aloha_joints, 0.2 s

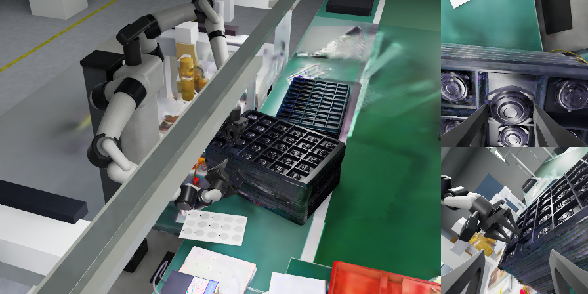R joints -28 71 -49 -102 87 13 -71, 396 -128 283, 9 99 11, 67 2 -74, 59. L joints -104 46 -113 -114 35 23 -36, 320 106 236, 2 -15 -99, -97 25 -5, 40. Camera 836 -1455 1327, -28 78 -56, 94 34 0
[-1.808, 0.798, -1.974, -1.992, 0.607, 0.401, -0.626, 0.44, -0.497, 1.231, -0.851, -1.778, 1.517, 0.226, -1.237, 0.66]

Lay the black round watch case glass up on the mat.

[-1.806, 0.936, -1.956, -2.017, 0.628, 0.252, -0.588, 0.38, -0.497, 1.231, -0.851, -1.778, 1.517, 0.226, -1.237, 0.67]
